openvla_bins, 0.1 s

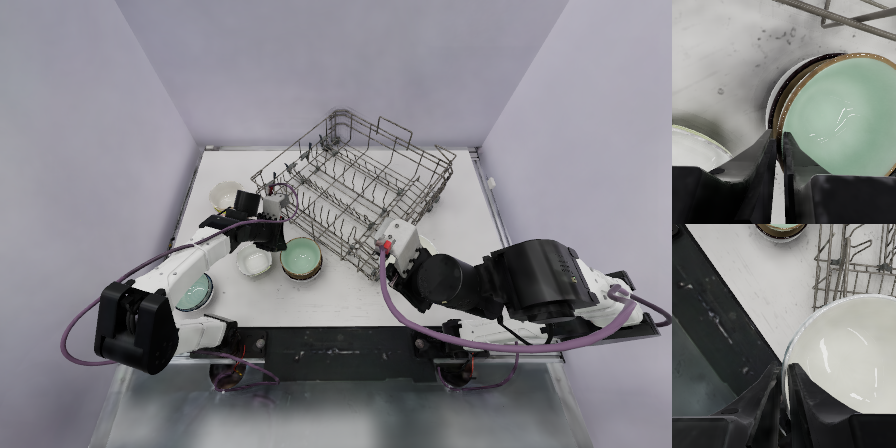R 107 105 520, -57 -4 82, 57 -74 35, 4. L -156 62 832, 47 8 88, 85 20 -48, 4. Camera 853, 0 -51 -86

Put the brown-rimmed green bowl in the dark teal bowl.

128 128 128 128 128 128 0 128 129 130 128 128 128 0
